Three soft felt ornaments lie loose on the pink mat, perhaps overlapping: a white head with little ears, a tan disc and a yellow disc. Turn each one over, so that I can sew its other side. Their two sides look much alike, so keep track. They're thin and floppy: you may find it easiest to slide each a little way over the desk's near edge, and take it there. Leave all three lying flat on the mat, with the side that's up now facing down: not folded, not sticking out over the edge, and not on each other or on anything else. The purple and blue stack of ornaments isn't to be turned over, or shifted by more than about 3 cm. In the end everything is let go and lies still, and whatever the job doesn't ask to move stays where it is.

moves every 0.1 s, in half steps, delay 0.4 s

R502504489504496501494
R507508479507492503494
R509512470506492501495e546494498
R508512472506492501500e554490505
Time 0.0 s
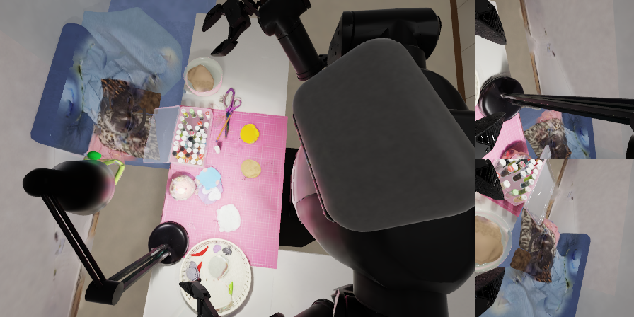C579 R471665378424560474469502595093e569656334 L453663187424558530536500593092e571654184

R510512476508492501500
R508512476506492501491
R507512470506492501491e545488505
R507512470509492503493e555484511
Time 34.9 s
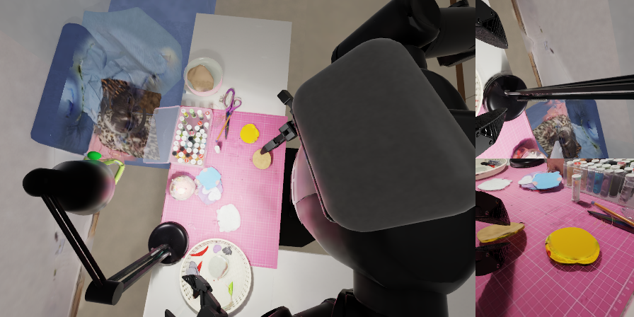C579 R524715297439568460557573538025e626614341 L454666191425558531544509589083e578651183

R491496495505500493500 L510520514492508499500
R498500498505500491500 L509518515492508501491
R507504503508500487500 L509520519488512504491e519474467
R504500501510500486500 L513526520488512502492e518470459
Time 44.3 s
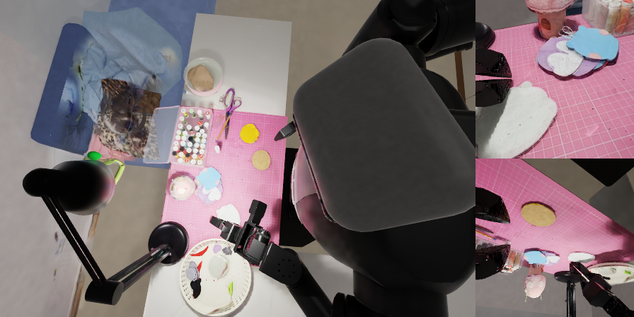C579 R535695305431557455452418468031e633591341 L474720235439574529566568468000e569642159

L562500506500516500500
L568502505500518498500
L570502505500518498500
L574504504500518500500
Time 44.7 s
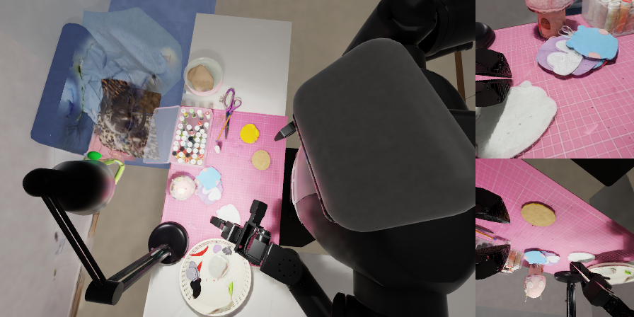C579 R535695305431557455452418468031e633591341 L476720235439573530565568467000e570641158

L570504505500518498500
L572504504499518496500
L578504503498518498500
L574506504498518498500
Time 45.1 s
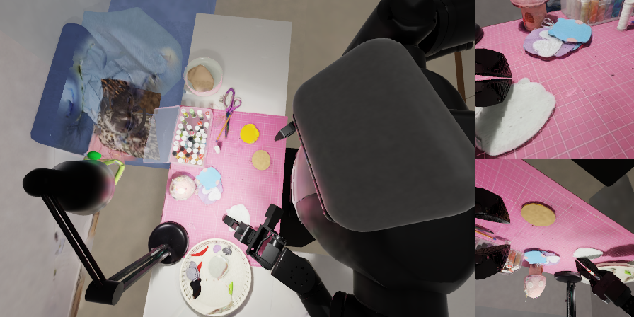C579 R535695305431557455452418468031e633591341 L487719236442573537561569460000e572635152

L574506506499518496500
L578506503499518496500
L576508504499518496500
L557508501500510498500
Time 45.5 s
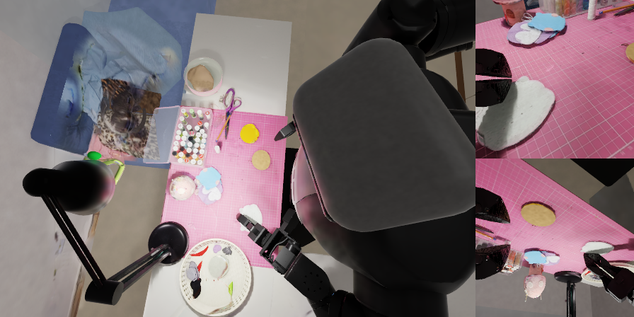C579 R535695305431557455452418468031e633591341 L500719238447573543555569452000e573628147

L542508499
L528490497
L518474497
L514474500
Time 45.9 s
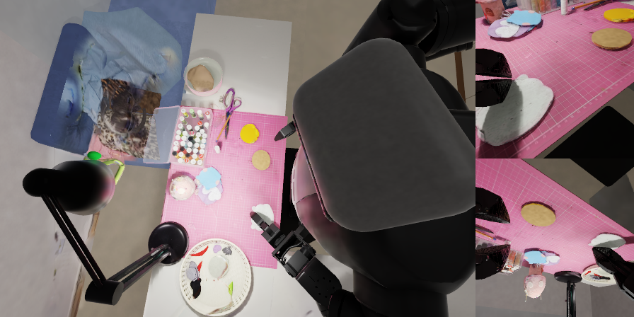C579 R535695305431557455452418468031e633591341 L514719239452572550549569447000e574623143

L516486501
L520494501
L516494501
L512494502
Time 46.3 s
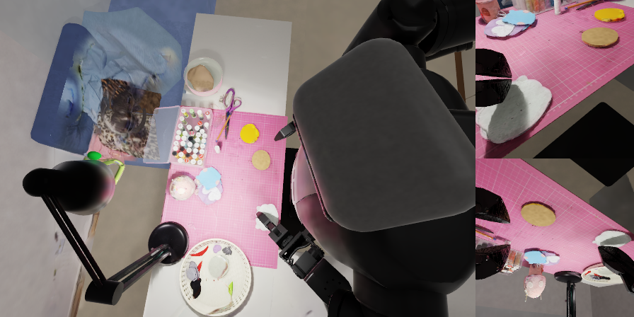C579 R535695305431557455452418468031e633591341 L518716239453573549550568446000e575621142

L511494502
L511494502
L511494502
L508496501
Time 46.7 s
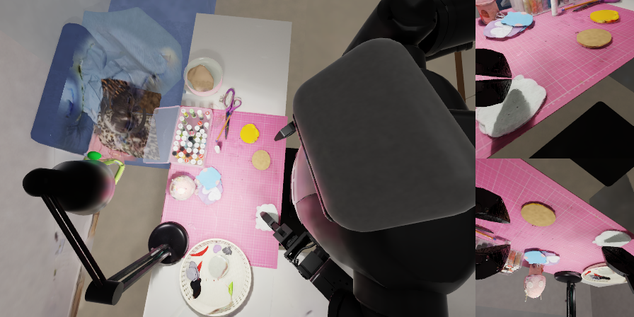C579 R535695305431557455452418468031e633591341 L522715239453573549550568446000e576619142

L504496501
hold
hold
hold
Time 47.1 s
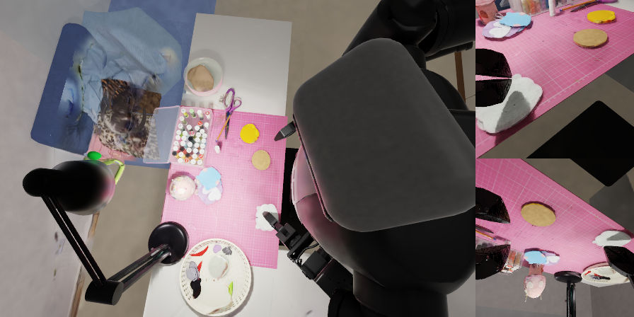C579 R535695305431557455452418468031e633591341 L524714240454574549550568446000e577619142

hold
L477504482
L453510463
L452506465
L454508465
L451512459
L454510465
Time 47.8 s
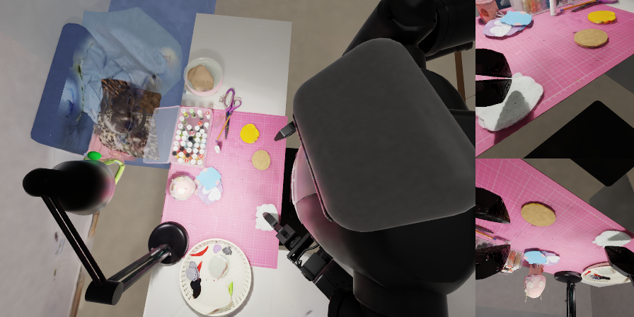C579 R535695305431557455452418468031e633591341 L521715237454573550551568447000e575617140

L470514481
L486522490
L491516493
L498506498
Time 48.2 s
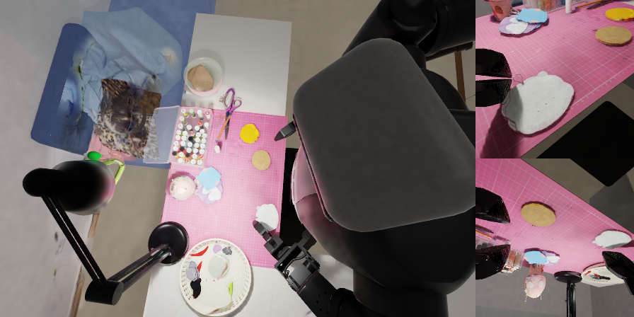C579 R535695305431557455452418468031e633591341 L513717231454573550550568446000e569615137

L513500508
L527500514
L531502515
L527500514
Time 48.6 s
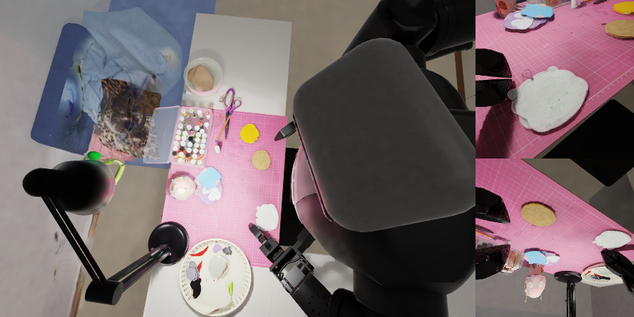C579 R535695305431557455453418468031e633591341 L511720229453573549550568446000e569616138

L516484510
L509470505
L511474506
L517488507
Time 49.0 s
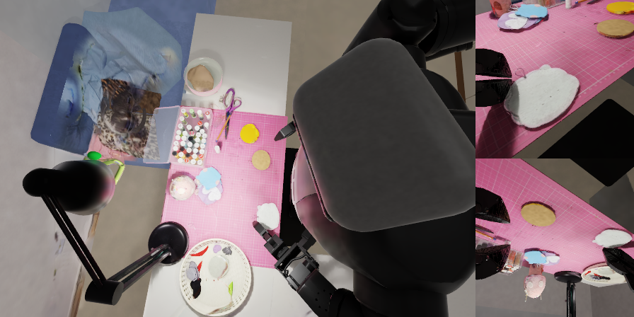C579 R535695305431557455453418468031e633591341 L515720231453573550549568446000e571617138

L520496509
L515496508
L511496506
L511498506
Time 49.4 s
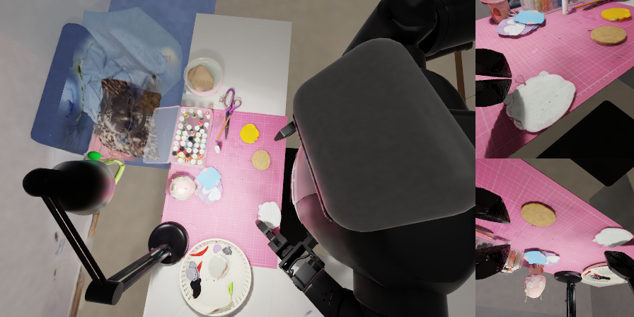C579 R535695305431557455453418468031e633591341 L518715232453573550549568446000e572615138

L511498506
L511498504
L511496504
L507498503
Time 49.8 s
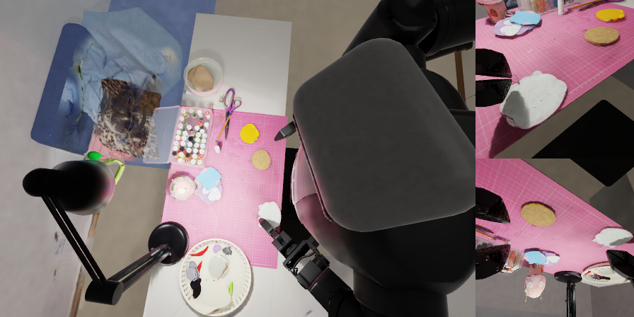C579 R535695305431557455453418468031e633591341 L520715234453573550549568446000e573615138

hold
hold
hold
hold
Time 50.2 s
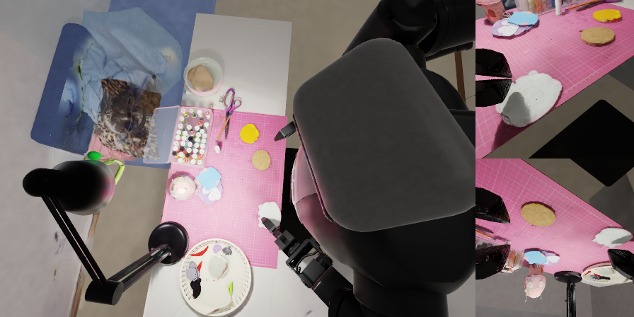C579 R535695305431557455453418468031e633591341 L522714234453573550549568446000e574615138

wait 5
L471512497
L444524495
L450514494
L473512496
L490520500
L492514499
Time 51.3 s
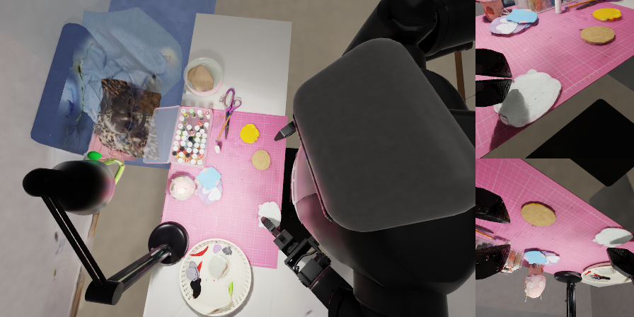C579 R535695305431557455453418468031e633591341 L520716235454574550550568446000e574616139

L498506500
L509502505
L517500507
L517500505
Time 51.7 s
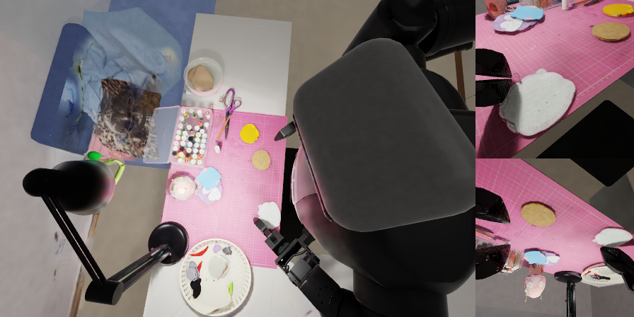C579 R535695305431557455453418468031e633591341 L515719234454573549550568446000e572619140

L513500504
L509484503
L506468501
L511474504
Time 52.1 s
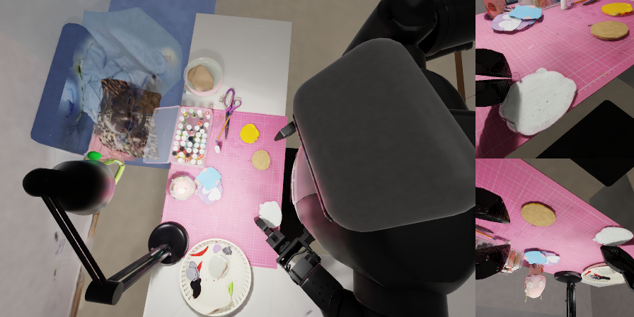C579 R535695305431557455453418468031e633591341 L517720235453573549549568446000e573619140

L517486505
L521494507
L517494507
L513496506
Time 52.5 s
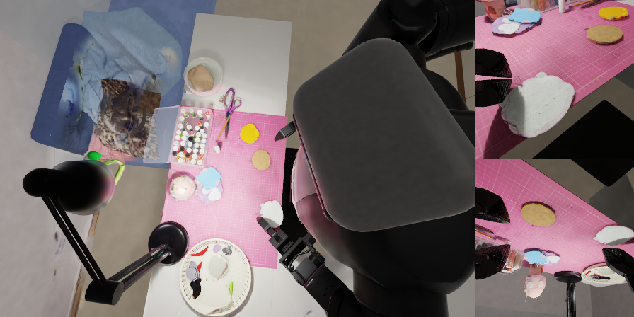C579 R535695305431557455453418468031e633591341 L518716235453573549549568446000e574617140

L511496504
L511496504
L511496504
L511496504
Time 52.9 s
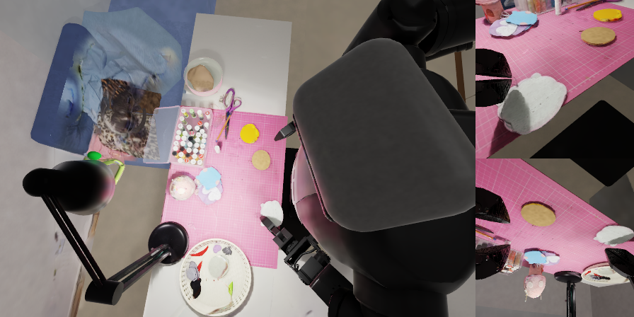C579 R535695305431557455453418468031e633591341 L521715236453573549549568446000e575617140

L507496503
L503498504
hold
hold
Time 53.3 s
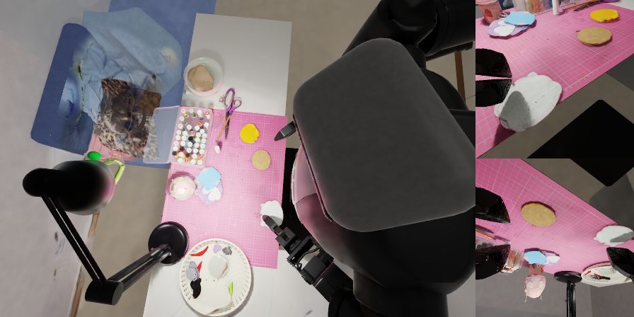C579 R535695305431557455453418468031e633591341 L523714236453573549549568446000e576616140

hold
hold
hold
hold
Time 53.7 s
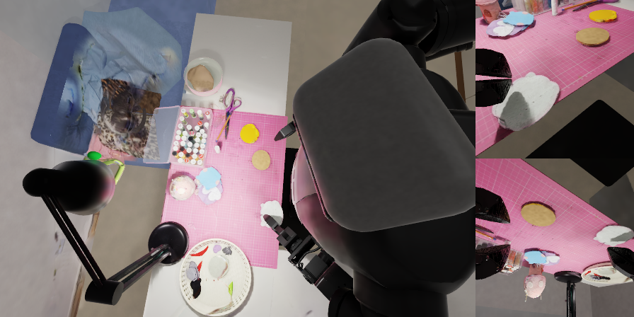C579 R535695305431557455453418468031e633591341 L524714237453573549550568446000e577616140

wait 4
L523494494510500509514
L549490488519500519512
L575498476521500519524
L579498473523500518517
L573506474524498520525
L567514477522498521517
L548534482524498520518
L528554483524498522511
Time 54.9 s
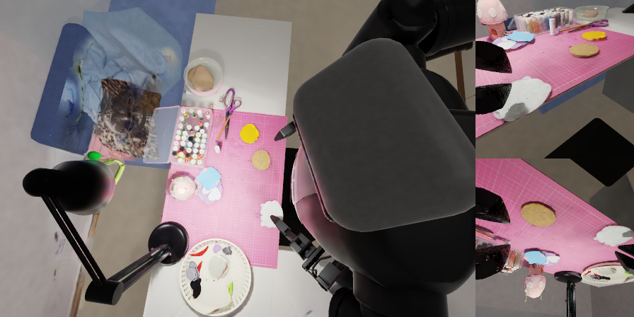C579 R535695305431557455453418468031e633591341 L532710235443557560538582458017e580613140

L494550499515498516509
L478538516505500507505
L480514515503500506500
L484508515
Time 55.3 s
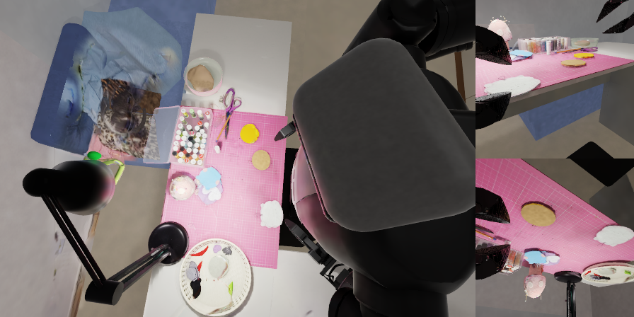C579 R535695305431557455453418468031e633591341 L543713232435534568524594476041e587617146

L485504517
L481502517
L484500515
L490500512
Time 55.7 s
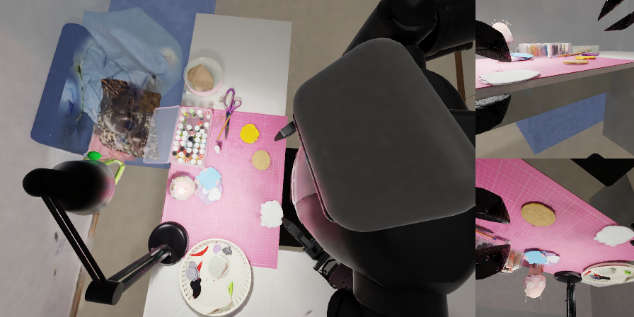C579 R535695305431557455453418468031e633591341 L540719235433526569518596481047e588626152

L499500504502500500480
L504502497502500500480
L503504493500498500485
L503502493500498500474
